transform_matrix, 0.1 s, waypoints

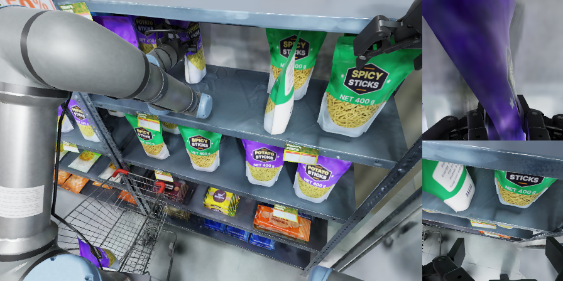R 371 -231 324, 48 0 -88, -1 -100 0, 88. L 820 233 165, 97 -21 -14, -21 -98 0, 36. Camera -39 15 559, 66 13 -74, 12 -99 -6
right matrix: 0.877 -0.010 0.481 0.371 -0.010 -1.000 -0.004 -0.231 0.481 -0.002 -0.877 0.324; gripper: 0.088
left matrix: 0.138 -0.211 0.968 0.820 -0.028 -0.978 -0.209 0.233 0.990 0.002 -0.141 0.165; gripper: 0.036

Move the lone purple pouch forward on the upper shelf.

left matrix: 0.146 -0.198 0.969 0.813 -0.027 -0.980 -0.197 0.235 0.989 0.003 -0.148 0.172; gripper: 0.000
